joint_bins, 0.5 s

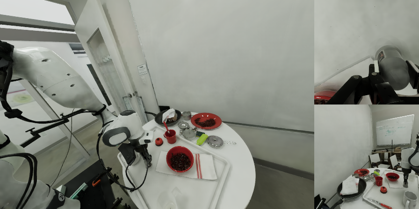R joints -1 17 -9 -151 6 165 -13, 406 -79 97, -3 -1 -100, 2 100 -1, 37. Camera 304 -470 592, 55 74 -38, 71 -66 -25

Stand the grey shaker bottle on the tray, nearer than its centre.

101 136 133 120 134 145 100 0
